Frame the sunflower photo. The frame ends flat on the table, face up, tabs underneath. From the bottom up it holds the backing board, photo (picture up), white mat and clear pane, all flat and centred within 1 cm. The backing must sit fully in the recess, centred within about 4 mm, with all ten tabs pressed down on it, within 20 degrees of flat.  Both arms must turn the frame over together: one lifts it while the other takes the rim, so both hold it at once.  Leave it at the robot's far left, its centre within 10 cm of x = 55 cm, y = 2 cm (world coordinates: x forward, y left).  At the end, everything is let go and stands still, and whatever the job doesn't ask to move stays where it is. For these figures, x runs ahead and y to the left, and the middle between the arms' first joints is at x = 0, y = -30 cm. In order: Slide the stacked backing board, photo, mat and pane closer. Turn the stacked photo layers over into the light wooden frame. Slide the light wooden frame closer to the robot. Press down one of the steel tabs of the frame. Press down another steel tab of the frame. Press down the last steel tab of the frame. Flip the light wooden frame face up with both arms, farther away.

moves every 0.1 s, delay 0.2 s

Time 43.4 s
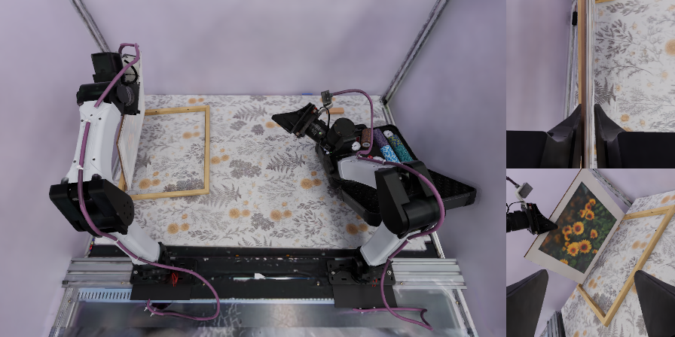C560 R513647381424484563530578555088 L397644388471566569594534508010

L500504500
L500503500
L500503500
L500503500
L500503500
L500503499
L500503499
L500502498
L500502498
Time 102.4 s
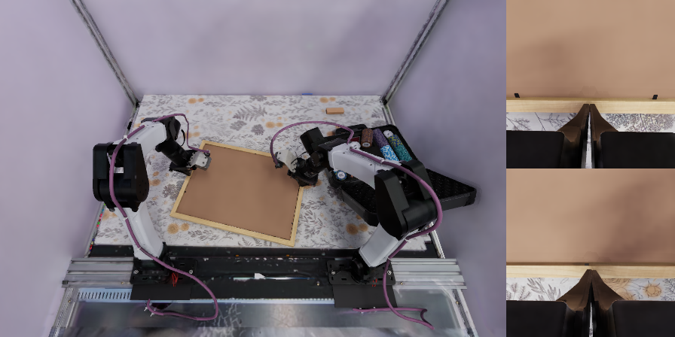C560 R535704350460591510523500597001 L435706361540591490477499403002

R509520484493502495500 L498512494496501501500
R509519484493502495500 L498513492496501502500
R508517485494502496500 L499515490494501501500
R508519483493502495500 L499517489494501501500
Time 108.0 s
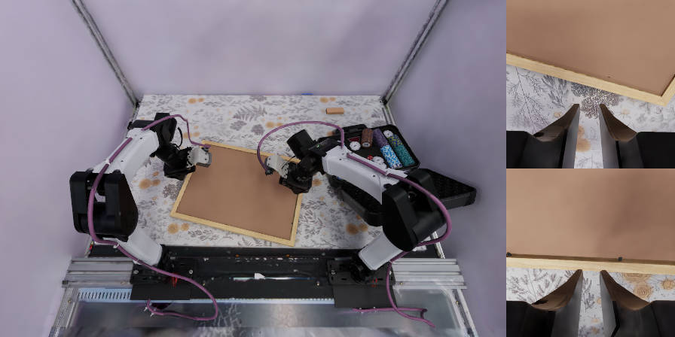C560 R529695340467594506518500598019 L434690351531595503507501400020

R510496496500504497500 L499502500499499503500
R506495499501503499500
R505495500501503499500
R504495500
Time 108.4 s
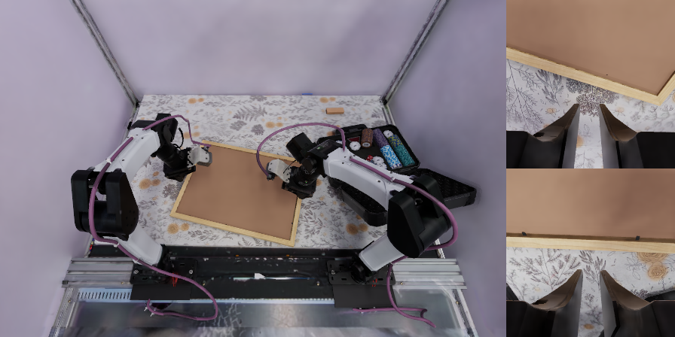C560 R533694336474597504520501598020 L433691351528596502512498401020

R502495500
R501496501
hold
hold
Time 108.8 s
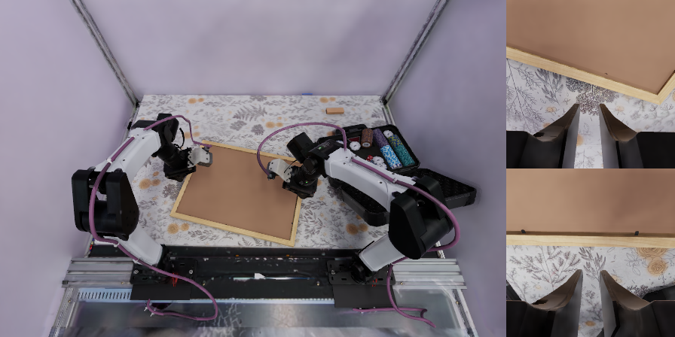C560 R533693336475597506522500597020 L433691351526596502512498401020

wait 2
R501502521500499499507 L499498495501483499500
R502504543499500499507 L498497489502466498500
R504507562499499497511 L497496483503450498506
R507513569498499496507 L496491482505441498506
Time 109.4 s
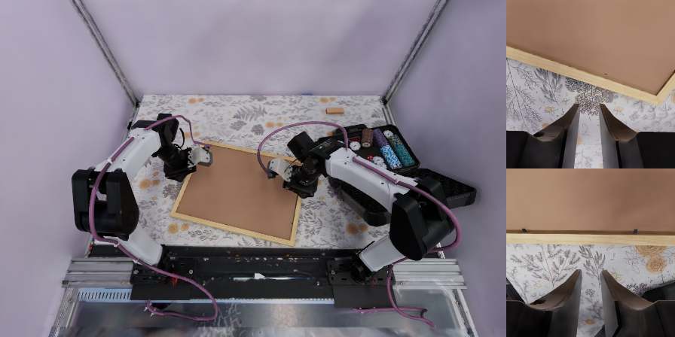C560 R533692337475597506523500597024 L433692350526596502517497402020

R508515564497497495511 L495488487507437498508
R509512562497496495507 L495490488507435498500
R509513560496496495511 L496494488506434498506
R511515557496496495507 L496495488505433498500
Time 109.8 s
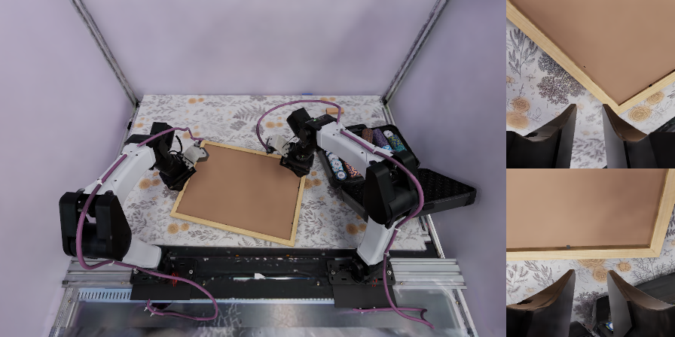C560 R533693363477597508526498597038 L432691342521596518568499427029

R511527537495496495506 L496497489505432498505
R510538518494496496500 L495499489505432499500
R509534500494496497500 L495502487504432499505
R506524498495497498500 L496504486504432500500
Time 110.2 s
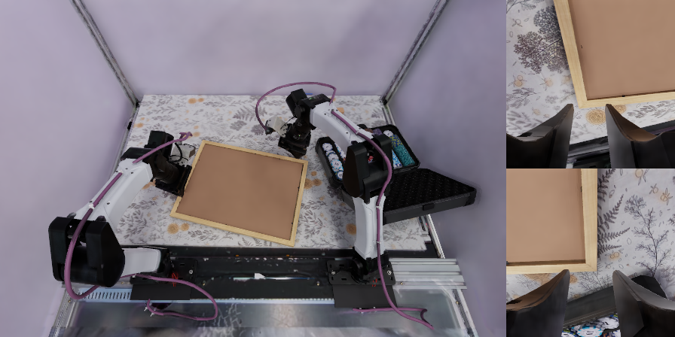C560 R534695379478597509525497597045 L431690336508596527596500471034

R505517497497497498500 L495506485503431500505
R505516497497498498500 L495509482501431500500
R505516497496498498500 L494510480500430500505
R505516497496498499500 L494511478500431501500
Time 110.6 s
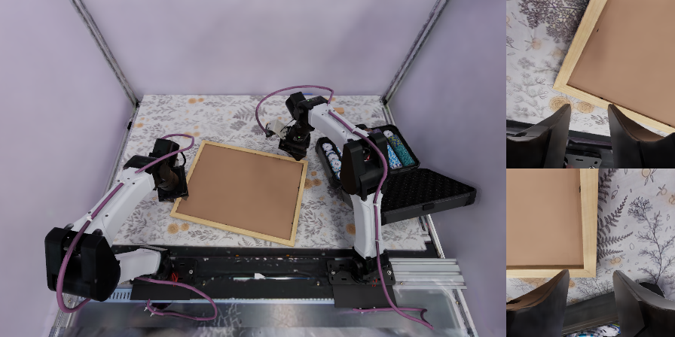C560 R534698380480598507524498597046 L432692331492596527596499530039

R505516497496498499500 L494512479500431501505
R504513497497499499500 L493513479499431502500
R502507498 L492522482500446502500
L492532485500462503500
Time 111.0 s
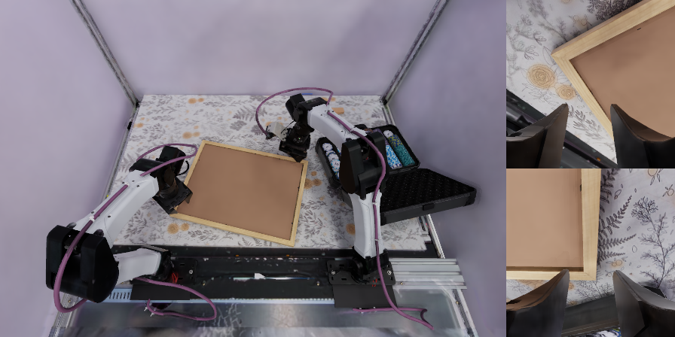C560 R535701379481598504522500598046 L433695326481597515561499580044

R498499501 L493527489500478504500
L494515499502487504500
L496504507504493503500
L495501506504496503500
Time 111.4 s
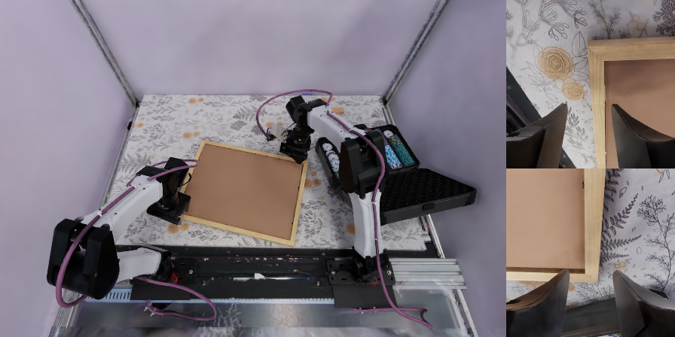C560 R536703379481598503522501598046 L432703320476597503528504596045

L494501504503497503500
L494501503502498503500
L494501501502498503500
L495501500
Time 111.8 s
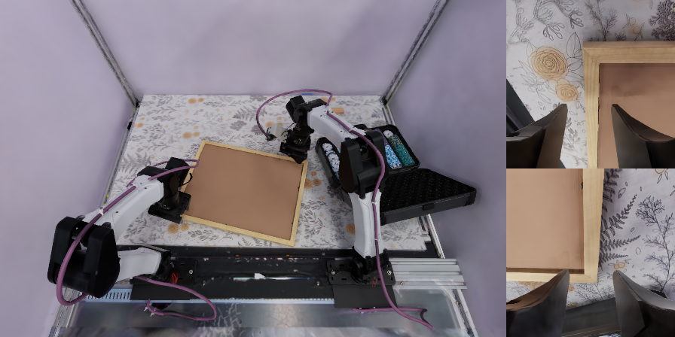C560 R536703379481598503522501598046 L432703321475597505524502597045

L497501499
hold
hold
hold
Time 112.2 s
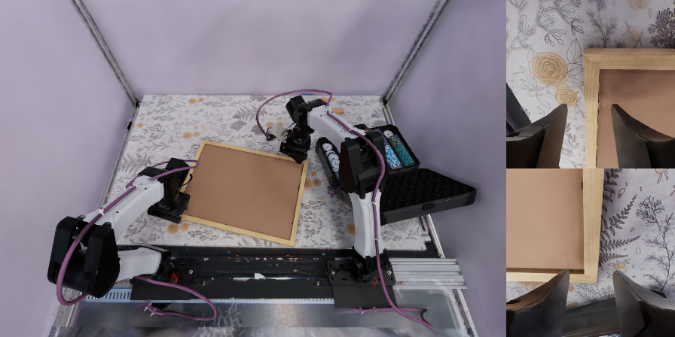C560 R536703379481598503522501598046 L431703321473596505523501597045

hold
R496506501500502500494 L500505501500501500495
R493511501500504500494 L500511503500501500495
R494512502500504500500 L500512503
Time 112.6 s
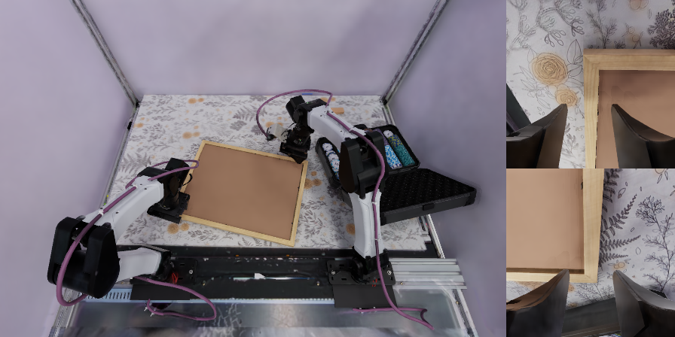C560 R536703379481598503522501598045 L431703321473596505523501597045

R497515500499504500500 L500513503
R498517499 L500513503
R498517498 L500513502499501500495
R498516499 L500513501499501500495
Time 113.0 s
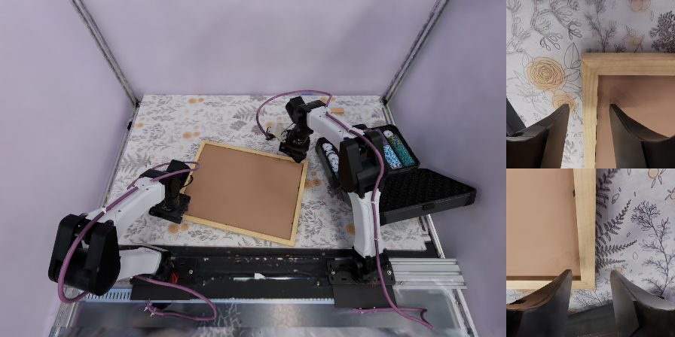C560 R535705380481598504524500597040 L431706322473596506523500597042

R498513499 L500511501
R498513499 L499512499
R498513499 L499513499
R498516499 L499514498
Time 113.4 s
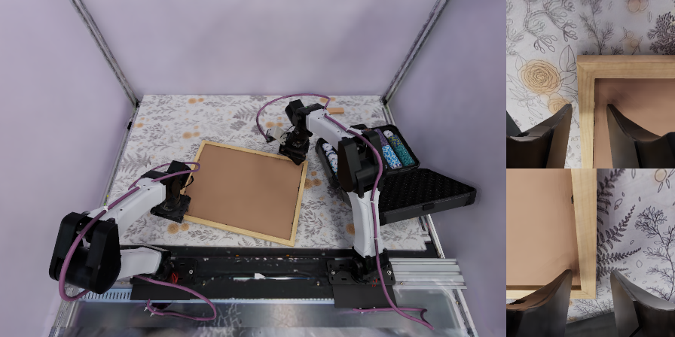C560 R535708380481598504525501597040 L431707322473596507523499597036

R498517499 L499514498
R498517499 L499514498
R498516499 L499514498
R498516499500501500460 L499514498498502500464
R498516499500501500460 L499514498498502500464
R498516502501501499474 L499514496496502501477
R499516501500501499486 L500513499498501500486
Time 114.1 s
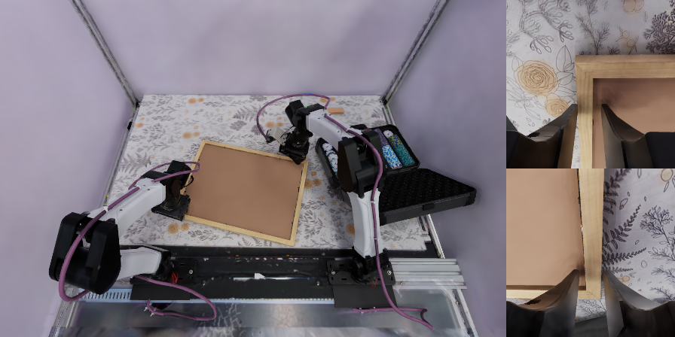C560 R535708379480598503526502597021 L431708323473596508524499597020

R499516501500501499485 L500513499498500500486
R498516501500501499485 L500512500499500500486
R499516501 L500513499
R499516501 L500513499
R499516501 L500513499
R498516501 L500513499
R499516501 L500513499
R499516501 L500513499
R499516501 L499513499
R499516501 L499513499
R499503501 L499501499
R499490501 L500489499
R504488494500505499490 L498487508498505500490
R510486487500509499490 L495484516498509500490
R516487478501514499490 L494485529499514500490
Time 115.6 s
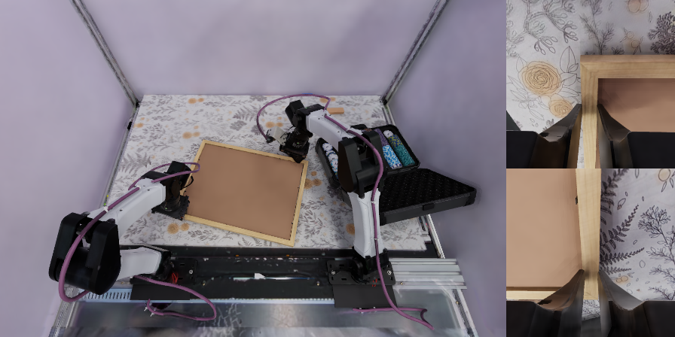C560 R535708379480598504525501597016 L431708322473596507524499597016

R521488470501519499490 L494488537499519499490
R523488464501522499490 L497491544500522499490
R524488464502525499490 L499492552502524498490
R523489462502526499490 L502492557503526497490
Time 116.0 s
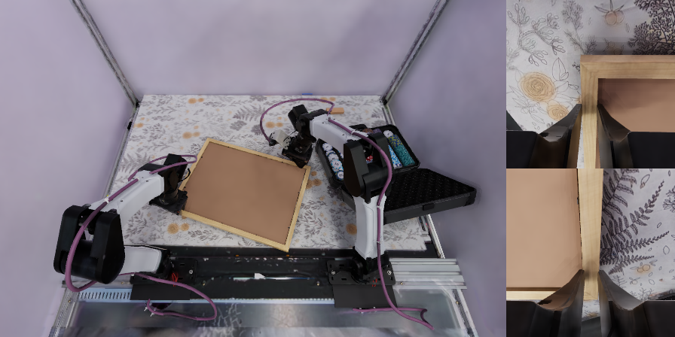C560 R538708372481598505534502594016 L429706327473596506534504594016

R521489461502527499490 L504491561503527497490
R515489473502521499490 L505492550504521497490
R512489473502521499490 L509491551504521496490
R511489472503522499490 L511491552505521496490
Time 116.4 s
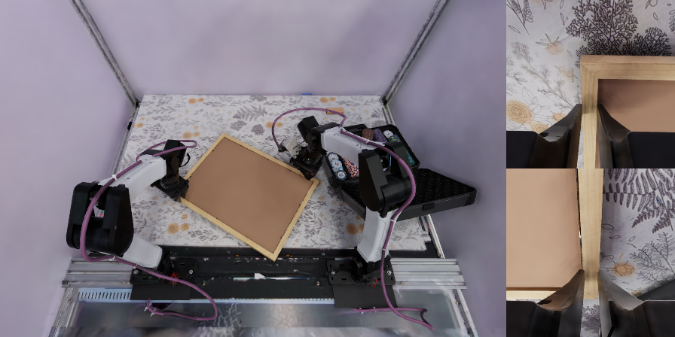C560 R544708359483598508554503584016 L428705339474596509554506584016

R510489473503521499490 L511491550504520496490
R508490469503523499490 L514492552504522495490
R506490470504523499490 L515491553504522496490
R504491472504522499490 L515491550504521497490
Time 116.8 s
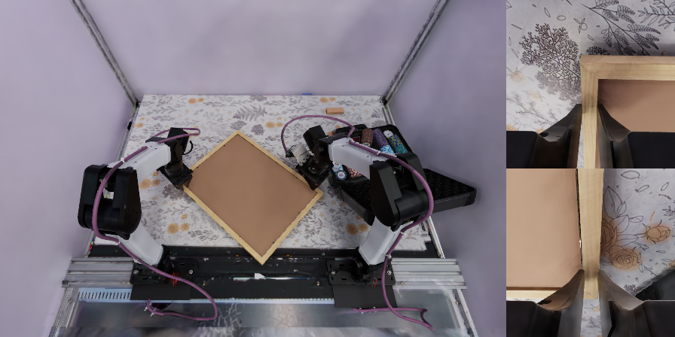C560 R548708350485598510568503573016 L429705350477596513568506573016

R502490470503523498490 L518491551504522497490
R500491471503523498490 L519490551505522497490
R500492473503522498490 L519490548505520497490
R499492472503523498490 L524489549505521497490
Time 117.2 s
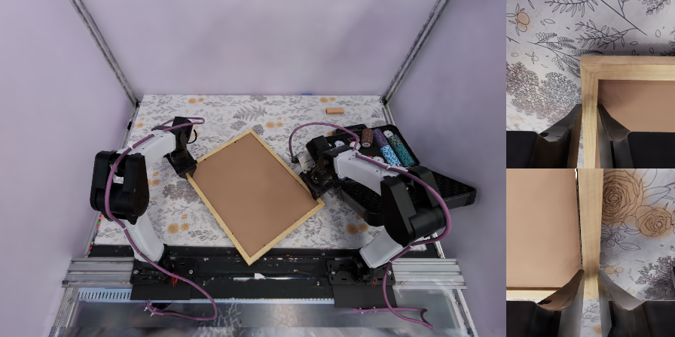C560 R548707338487598513582503558016 L432705364482597517581505558016

R497493471503524498490 L527489549504522497490
R497494475503521498490 L525489544504520497490
R496494475503522498490 L529489543504520497490
R494494474503522498490 L531489541504520497490
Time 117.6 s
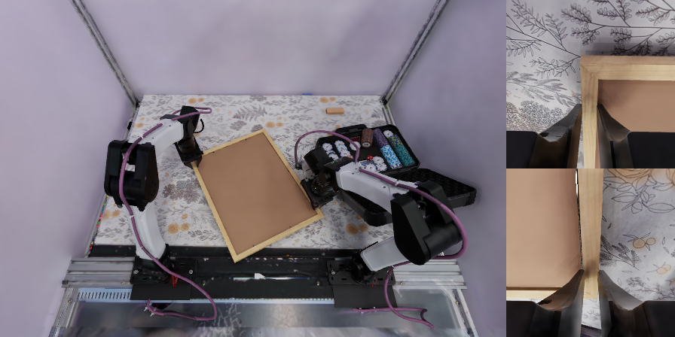C560 R547707329491598515591502541016 L438706376486597520591505541016

R495494479503519498490 L527488535503517497490
R496494481503518497490 L529490532503517496490
R496495484502517497490 L527490527503515496490
R496496484502516497490 L526489527503514496490
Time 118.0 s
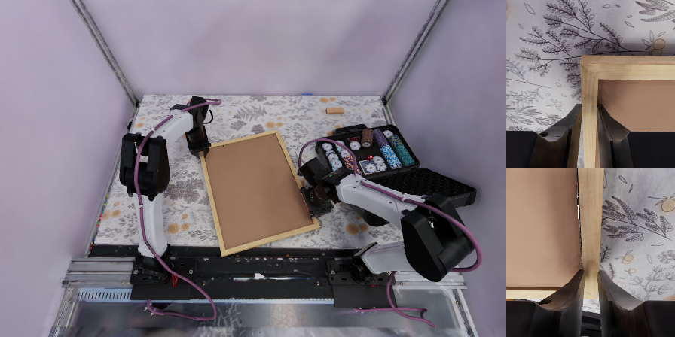C560 R545707322493598517596502528016 L443705384489597522596504528016

R497497487503515497490 L526491525503513496490
R499498490503514498490 L525492521503512496490
R501499492503512498490 L522493518503510496490
R501499495503510498490 L520493516503509496490
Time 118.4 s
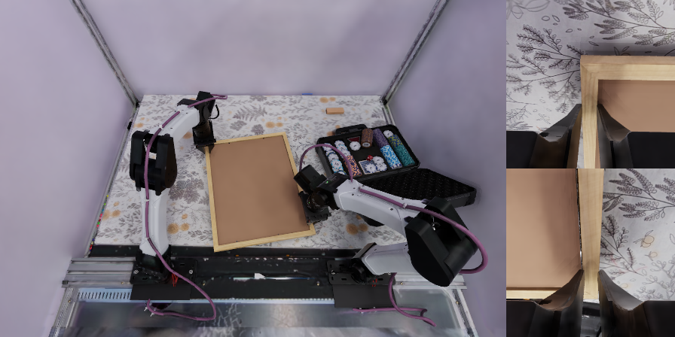C560 R541707316496598517599502516016 L448706390492597523599504516016

R501499496503510497490 L518492516503508496490
R502498498503509498490 L516492514503507496490
R503501499503507498490 L513494511503506496490
R505503501503506498490 L512497509503504496490
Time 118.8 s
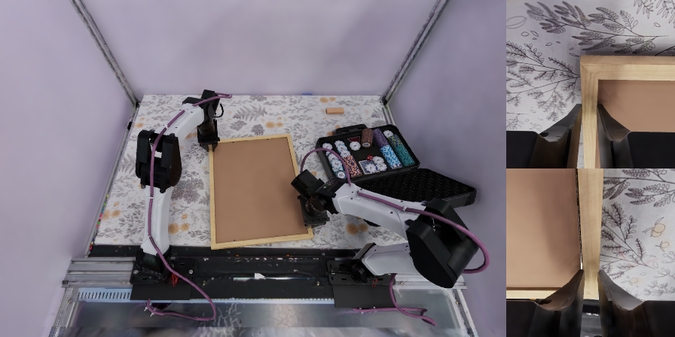C560 R540708314497598517599501511016 L451707393493597523599504511016

R504504502503506498490 L510498509503504496490
R505504501503506497521 L510498508503504496522
R505504500503505497521 L510498508503504497522
R505504500503505497520 L510498508503504497520
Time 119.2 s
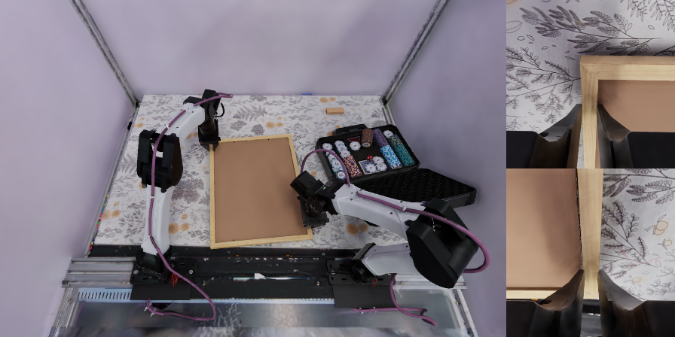C560 R540708314497598517599501510016 L451707393494597524599504511016

R502503501502503499500 L510498508502504497500
R500503501502503500500 L510498507502504496500
R500503501502503500500 L510498508502504496500
R500503501502503500500 L509498507502503497500
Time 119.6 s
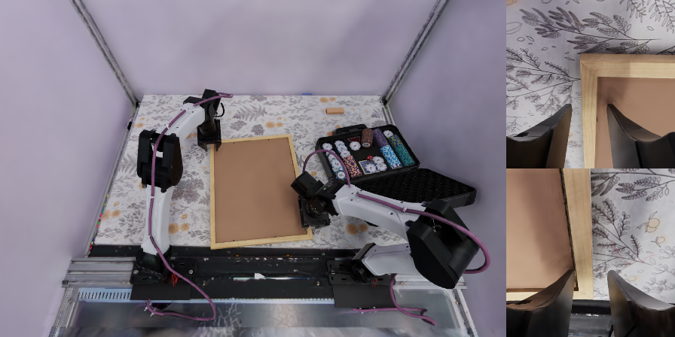C560 R542708314500598518600499508035 L451707393494597524599504510037

R500503501502502500500 L508499507502503497500
R500503501 L506501504
R500503501 L503502502
R500503501
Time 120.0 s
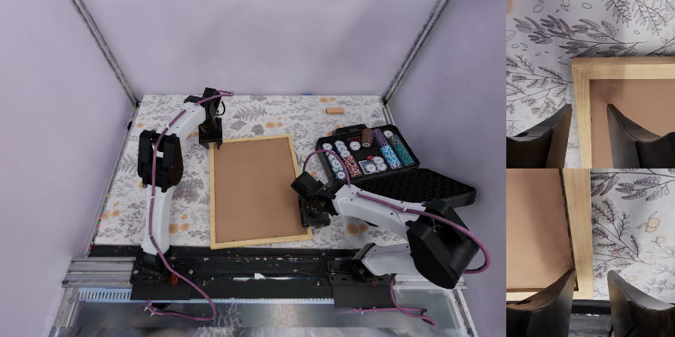C560 R542708314500598518600499507035 L454706395497596526600501507037

R500503501
R500503501
R500503501
R500503501
